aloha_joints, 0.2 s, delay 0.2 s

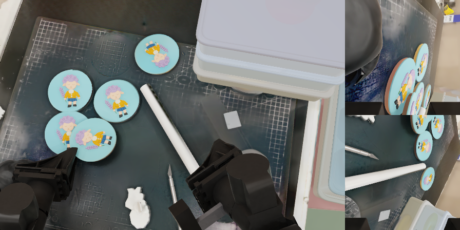R joints 29 89 61 -19 -11 -101, 387 -42 142, 49 50 -71, 50 50 70, 30. L joints 6 89 12 48 0 -90, 344 245 34, 87 10 -48, 48 5 87, 12. Camera 216 16 893, 28 5 -96, 19 -98 0
[0.112, 1.549, 0.204, 0.840, -0.006, -1.572, 0.16, 0.513, 1.553, 1.070, -0.325, -0.198, -1.763, 0.40]

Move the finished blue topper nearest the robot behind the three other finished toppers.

[0.110, 1.258, 0.224, 0.665, 0.002, -1.574, 0.00, 0.513, 1.553, 1.070, -0.325, -0.198, -1.763, 0.40]
